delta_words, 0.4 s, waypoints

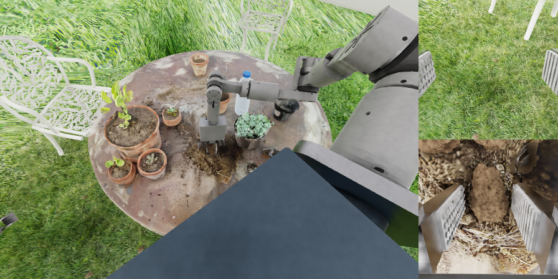R 20 731 454, 0 100 1, 99 0 12, 39. L -720 736 161, -45 68 58, 80 1 60, 81. Base. Head -36 54. Camera 777, 1 82 57, 100 -1 0

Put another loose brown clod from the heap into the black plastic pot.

R left 1 tipaway 0 close 6 L right 0 B500500500 E500500
